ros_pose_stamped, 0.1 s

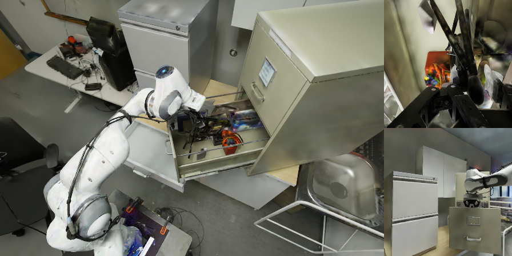R 595 -114 379, 26 -31 -91, 76 65 0, 33. Camera 102 -346 1116, 49 28 -82, 50 -87 0
pose: {position: {x: 0.5946, y: -0.1144, z: 0.3792}, orientation: {x: 0.408, y: 0.889, z: -0.088, w: 0.189}}
gripper: {position: 0.0329}

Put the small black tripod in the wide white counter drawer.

pose: {position: {x: 0.5947, y: -0.1125, z: 0.3841}, orientation: {x: 0.398, y: 0.894, z: -0.082, w: 0.189}}
gripper: {position: 0.0000}
